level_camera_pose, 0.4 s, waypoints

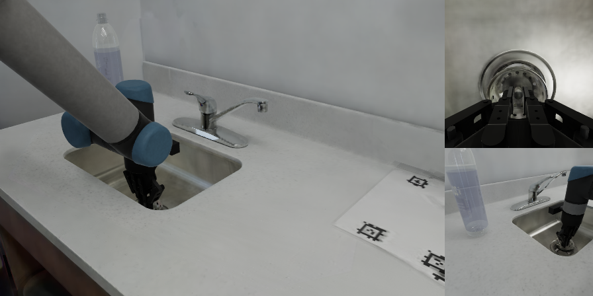R -185 521 755, 0 100 0, 73 0 -68, 12. Camera 404, 0 44 90, 100 0 0
R454630439500600500573500432012

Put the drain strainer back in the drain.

R454634439500600500573500432000
